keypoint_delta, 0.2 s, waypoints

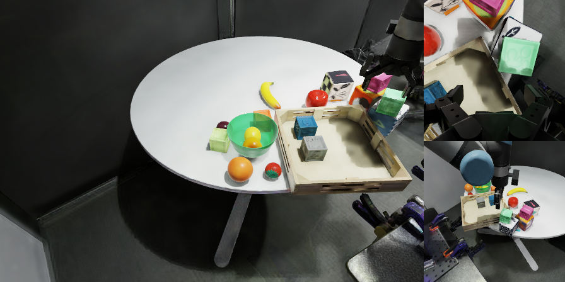R 438 422 567, 0 100 -1, 89 0 -46, 85. Camera 587, -6 71 70, 100 8 0

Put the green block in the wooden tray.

R552485521501499514498500491
